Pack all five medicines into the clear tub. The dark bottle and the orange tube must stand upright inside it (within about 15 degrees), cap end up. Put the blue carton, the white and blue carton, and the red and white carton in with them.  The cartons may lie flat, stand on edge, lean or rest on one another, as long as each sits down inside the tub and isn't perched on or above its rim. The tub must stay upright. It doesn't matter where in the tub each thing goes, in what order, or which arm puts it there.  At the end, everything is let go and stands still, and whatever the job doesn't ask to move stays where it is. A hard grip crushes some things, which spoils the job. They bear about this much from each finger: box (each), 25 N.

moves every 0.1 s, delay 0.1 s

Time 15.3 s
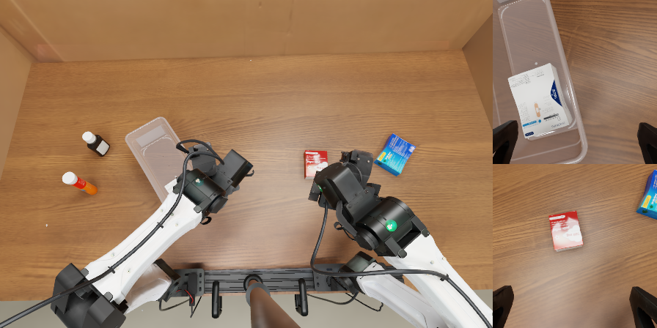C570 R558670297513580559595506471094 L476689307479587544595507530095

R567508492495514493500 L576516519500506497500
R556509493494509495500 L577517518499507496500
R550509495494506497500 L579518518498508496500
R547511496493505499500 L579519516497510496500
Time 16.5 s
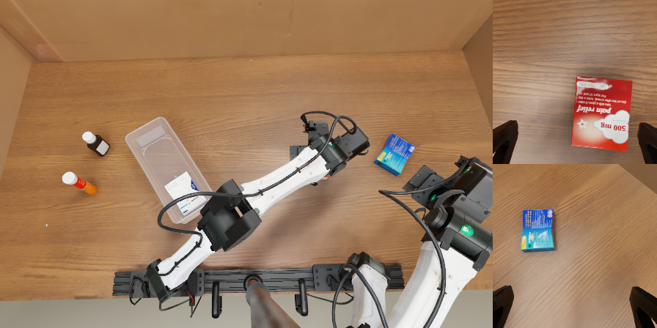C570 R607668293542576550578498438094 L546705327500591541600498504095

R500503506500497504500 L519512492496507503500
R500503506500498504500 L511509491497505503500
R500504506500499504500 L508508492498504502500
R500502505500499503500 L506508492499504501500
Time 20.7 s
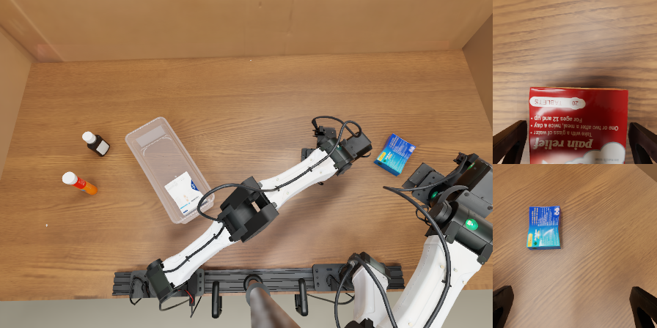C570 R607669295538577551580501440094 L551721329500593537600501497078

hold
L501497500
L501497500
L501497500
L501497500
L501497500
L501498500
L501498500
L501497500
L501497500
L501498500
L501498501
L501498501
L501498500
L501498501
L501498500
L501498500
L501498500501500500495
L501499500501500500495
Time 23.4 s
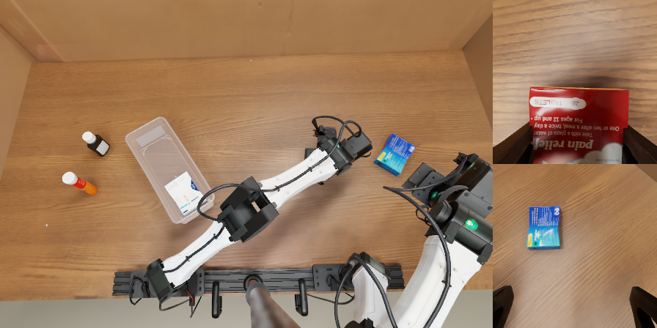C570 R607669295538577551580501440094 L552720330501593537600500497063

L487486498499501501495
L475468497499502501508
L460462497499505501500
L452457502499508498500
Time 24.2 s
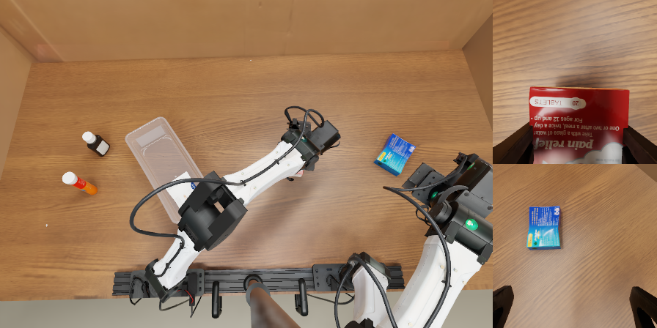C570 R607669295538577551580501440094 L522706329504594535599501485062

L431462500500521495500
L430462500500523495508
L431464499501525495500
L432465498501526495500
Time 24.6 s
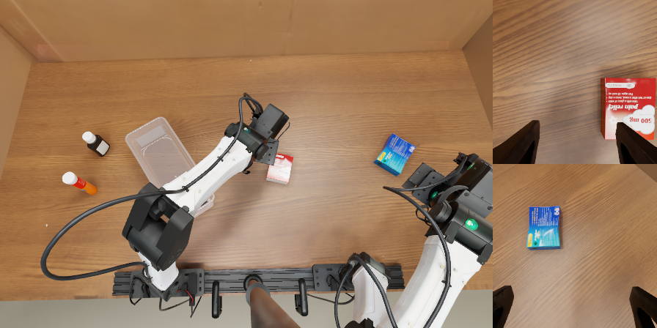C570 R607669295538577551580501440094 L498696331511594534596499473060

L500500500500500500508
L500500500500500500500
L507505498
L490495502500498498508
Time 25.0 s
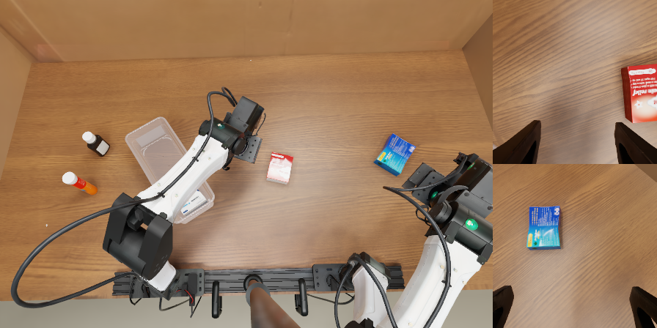C570 R607669295538577551580501440094 L494695331512594532595498468058

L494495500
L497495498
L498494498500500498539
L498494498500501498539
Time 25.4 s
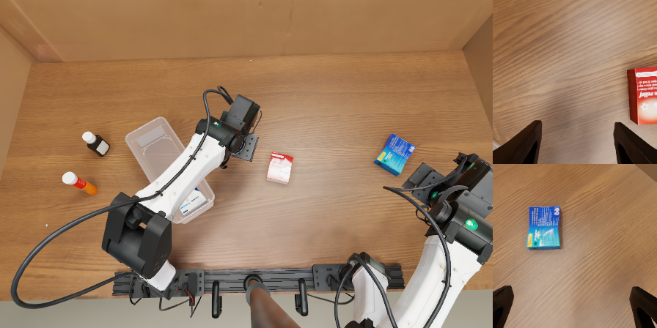C570 R607669295538577551580501440094 L492695331512594532595499469086

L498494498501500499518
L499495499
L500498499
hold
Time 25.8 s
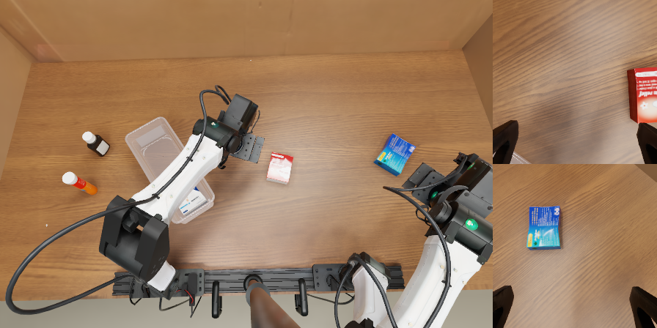C570 R607669295538577551580501440094 L492693331512593534595498469095

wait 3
L532514489497500501500
L563527479494499502500
L578536475492496503500
L575538478493490504500
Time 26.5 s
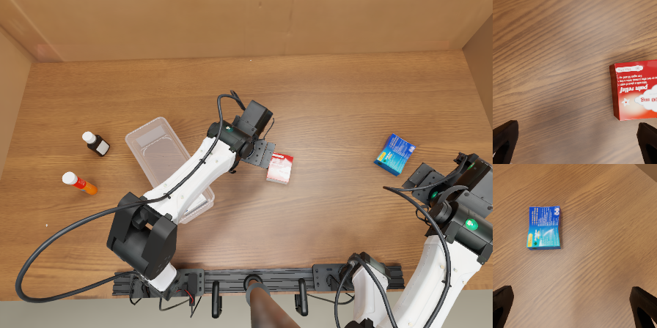C570 R607669295538577551580501440094 L507699325513595527594498465095

L548526489496486503500
L531515496499485502500
L516507502501488501500
L509504505502492501500
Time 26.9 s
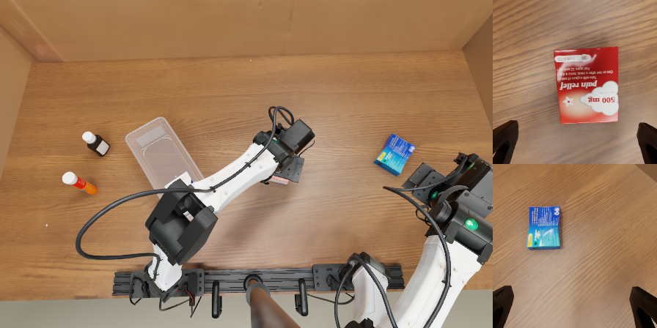C570 R607669295538577551580501440094 L518706320508597523597498475095

L507504504501495501500
L507505503501497501500
L508505503
L507506503
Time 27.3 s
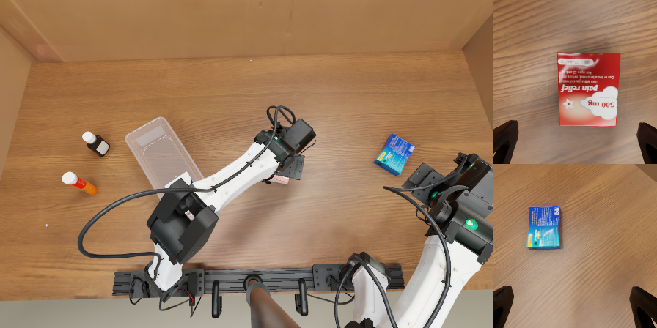C570 R607669295538577551580501440094 L519705321507597524598498478095

L506505502
L503502501
L502500501
hold
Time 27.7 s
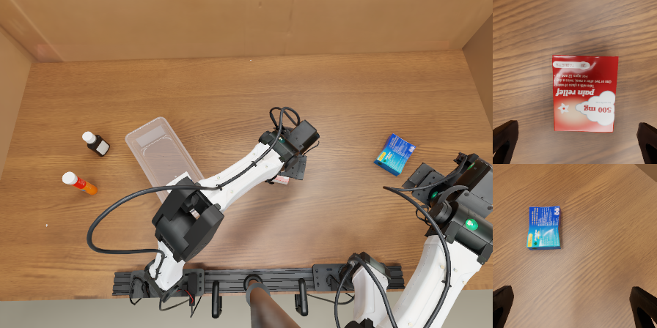C570 R607669295538577551580501440094 L520707321506597524598500479095

hold
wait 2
L500517503499501501500
L500533506
L500537507
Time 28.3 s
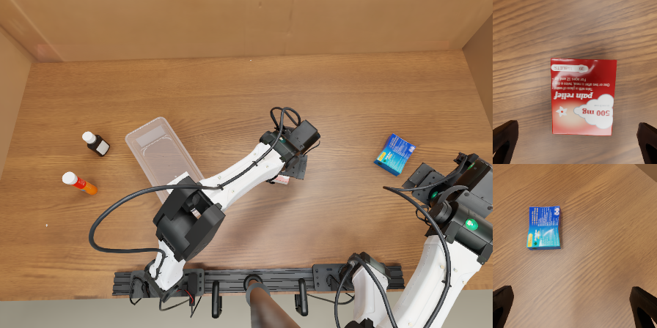C570 R607669295538577551580501440094 L522709323507596526598498479095

L494536503497501503500
L493525501498502502500
L494516500
L492511498498501502495
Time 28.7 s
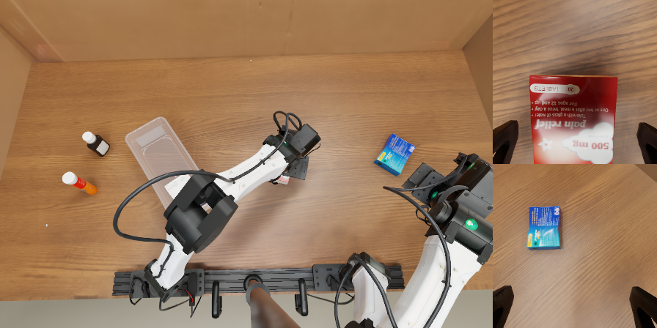C570 R607669295538577551580501440094 L524717324507596526598499479095

L492510498498501502495
L492509498498501502495
L492508498498501502495
L492508498498501502495
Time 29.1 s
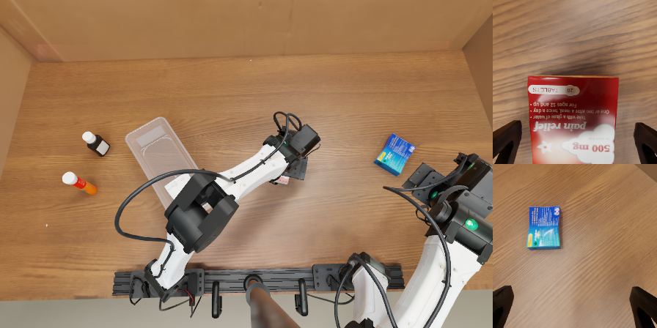C570 R607669295538577551580501440094 L523717324507596526598499478086

L492508498499501502495
L493507498499501501495
L494504500499500501495
L496501501499500500495
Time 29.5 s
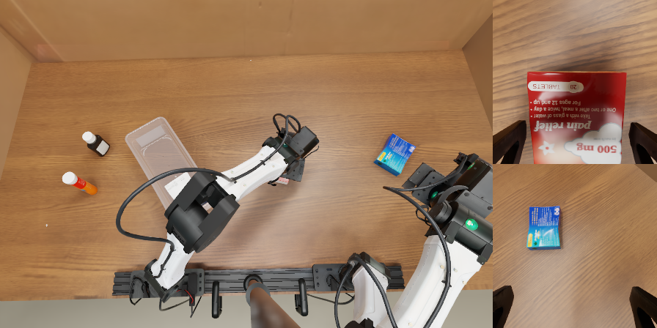C570 R607669295538577551580501440094 L522719324506597525597500477079

L498500501500500500495
hold
hold
hold
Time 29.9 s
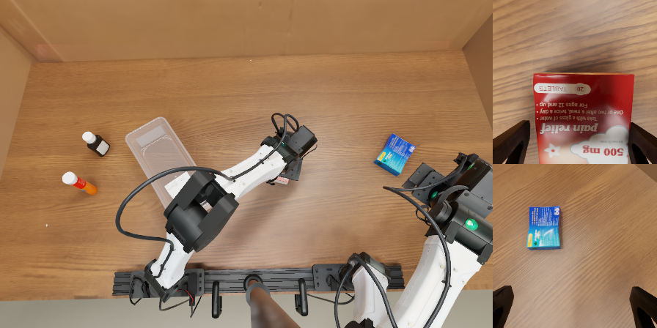C570 R607669295538577551580501440094 L521719324505597524597500477076

hold
L501479496501499499500
L500459492501499498500
L502459494502499497517
L511460503506499493517
L513468507506499493508
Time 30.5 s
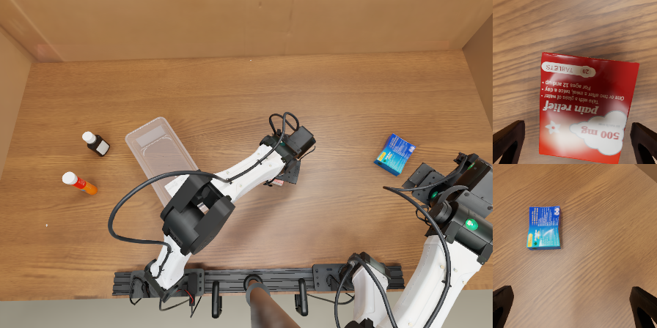C570 R607669295538577551580501440094 L518715321502598522597503477092

L510476505504499495500
L510478505504499495500
L510478504504499495500
L506477501503499496500
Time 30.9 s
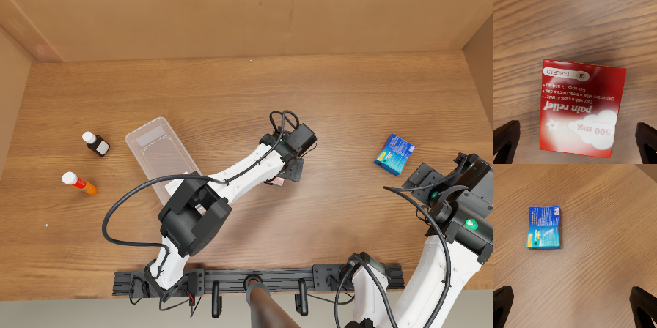C570 R607669295538577551580501440094 L519713322504597523598501478092

L502478497501499498500
L501486496
L502494497
L503498497
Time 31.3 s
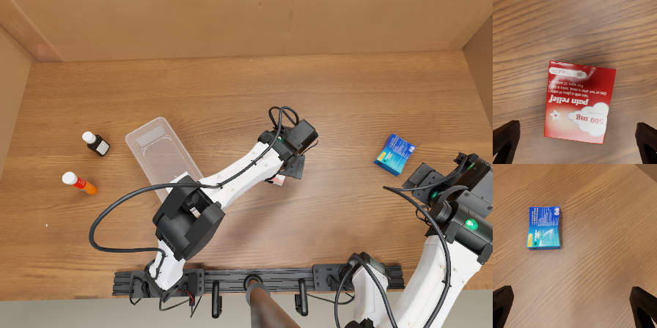C570 R607669295538577551580501440094 L519708322505597525598500479092

L502499497
L503498497
L503498498
L502499499
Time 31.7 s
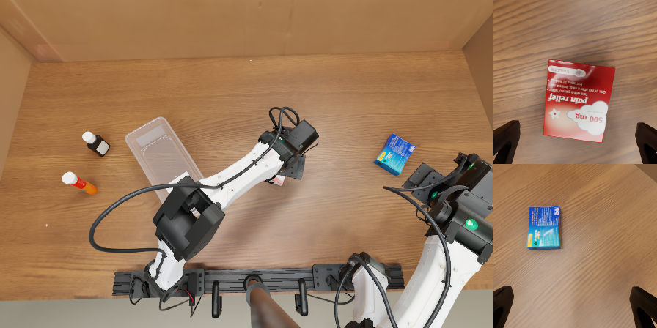C570 R607669295538577551580501440094 L520708321505597524598500479092

hold
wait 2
L494514501499505501500
L488529503499510501500
L488536503498510502500
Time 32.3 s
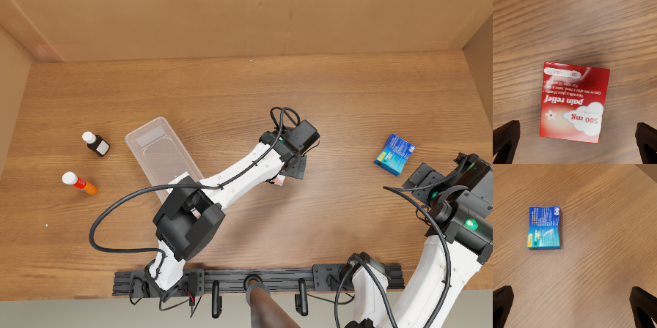C570 R607669295538577551580501440094 L521710322509596526597498474092

L488538501497507504500
L491529504498504503500
L490529501497502504500
L487529499496501505495
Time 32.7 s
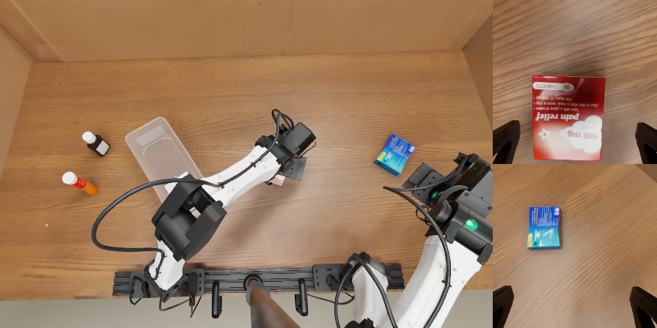C570 R607669295538577551580501440094 L522712324512595528595497470092

L487529498495501506495
L486529498495501506495
L486528498495500506495
L486526498495500506495
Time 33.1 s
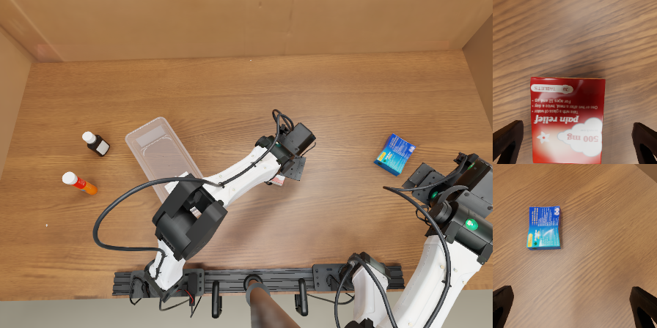C570 R607669295538577551580501440094 L522712324512595528595497470084

L486526498495500505495
L488523497496500505495
L493513498498501503495
L499504500
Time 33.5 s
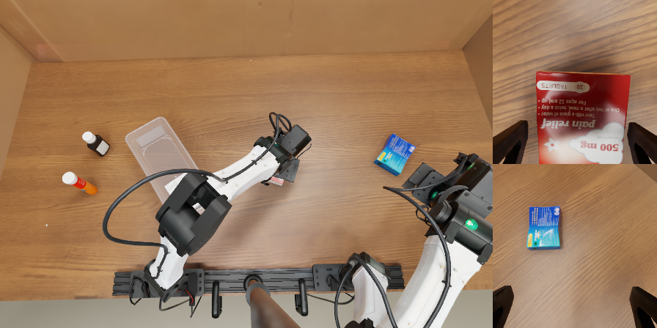C570 R607669295538577551580501440094 L519719323507597524595500470077

hold
hold
hold
L505480498501496499500
L510461495501493498500
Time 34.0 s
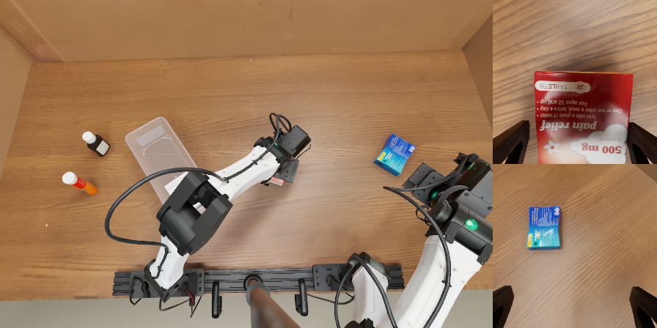C570 R607669295538577551580501440094 L518719323507597523595501469077

L513461498503493497516
L516466505506495494516
L511474503505497495508
L509476502505498496500
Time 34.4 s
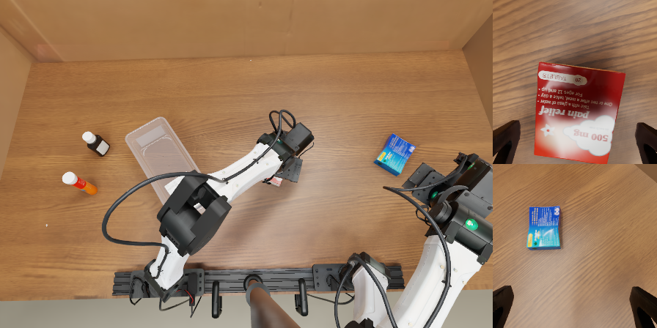C570 R607669295538577551580501440094 L518715322505598521597501474092

L509476502505498496500
L509476503505499496500
L506475500504497498500
L502478498502496500500
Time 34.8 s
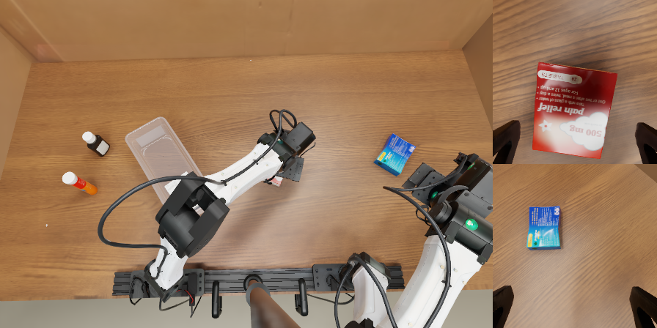C570 R607669295538577551580501440094 L520711322507597523597499476092

L500487498501496500500
L500495500
hold
hold
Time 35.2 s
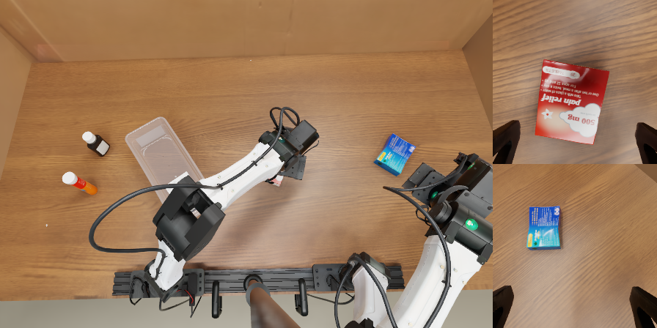C570 R607669295538577551580501440094 L520708321506597524598499479092

hold
L491513500500508501500
L482527501499516502500
L484535500498516503500
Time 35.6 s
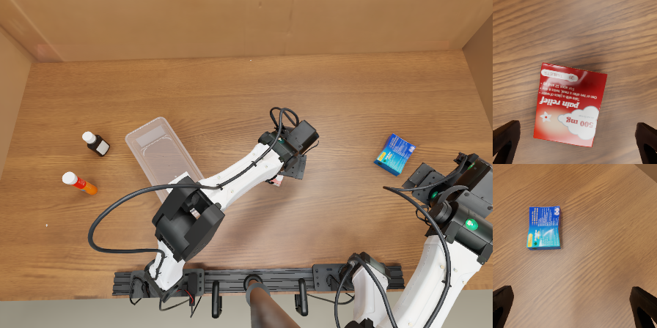C570 R607669295538577551580501440094 L520709322509596527597498474092

L487537501496513503500
L494528502497508502500
L494526499496505502500
L492527497495503503495
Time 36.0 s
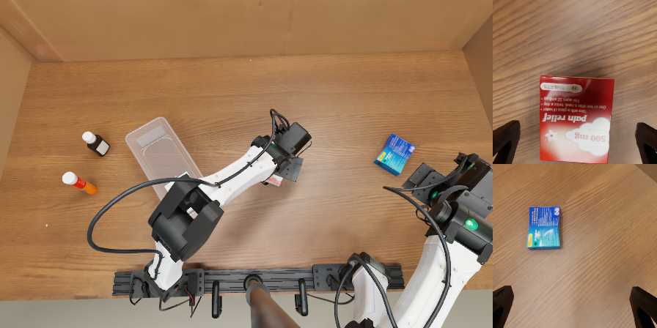C570 R607669295538577551580501440094 L520712324511595529594499466092

L491527496494502504495
L491527495494502504495
L491527496494502504495
L491526495494501503495
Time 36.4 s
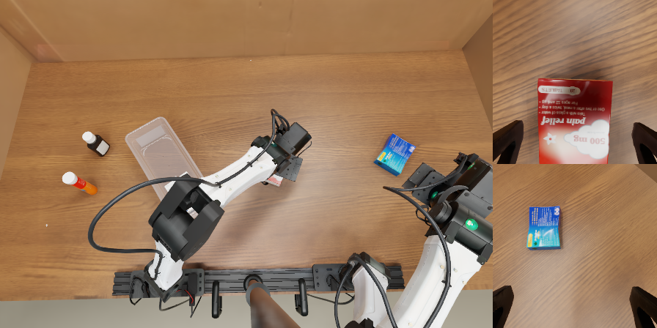C570 R607669295538577551580501440094 L520712324512595529594499465084

L491526496494501503495
L491521495495501503495
L495512497497501502495
L499504499
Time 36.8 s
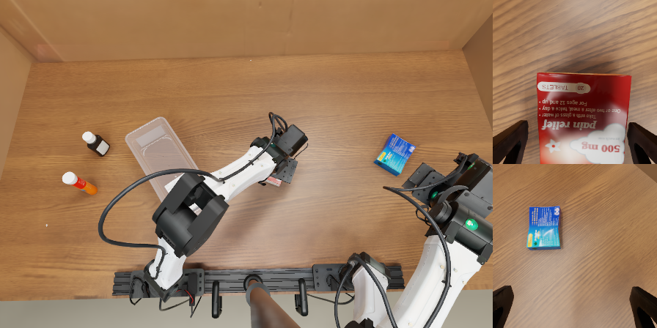C570 R607669295538577551580501440094 L517719323509597524593500464077

hold
hold
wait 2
L507480499501494499500
L515461497502488498500
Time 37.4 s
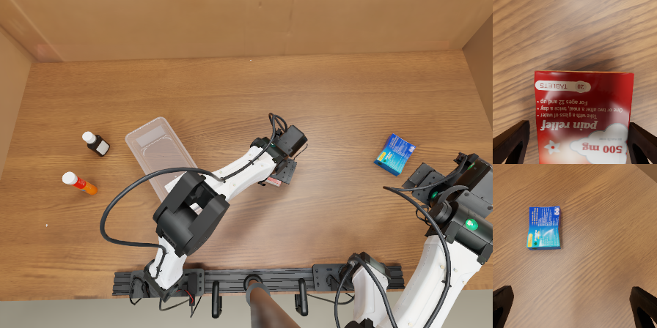C570 R607669295538577551580501440094 L516718322507597521594501465076

L517461500503489496516
L518469504506492495516
L510480501504495497508
L507482501504497498500
